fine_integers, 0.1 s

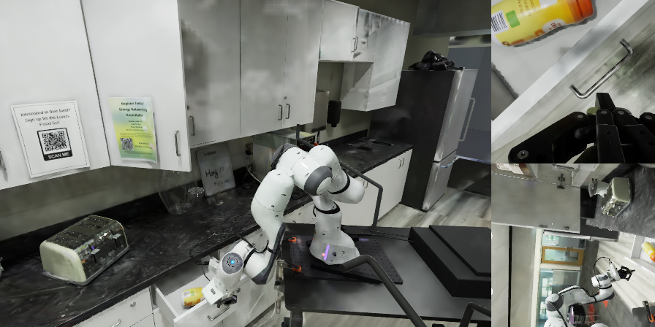R 470 239 -36, 22 -35 -91, -97 -6 -22, 0. Camera 302 1081 883, 6 -94 -33, -100 -7 0
46970,23939,-3570,21291,-20876,6275,7

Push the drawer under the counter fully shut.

48559,23259,-6823,22294,-18223,7689,4
